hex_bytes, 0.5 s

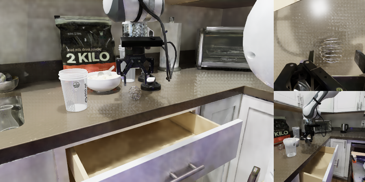R -7 202 709, 1 100 -2, -98 0 -19, 74. Camera 268, 0 31 95, 100 0 0

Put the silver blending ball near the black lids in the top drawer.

8008078D180080080029D
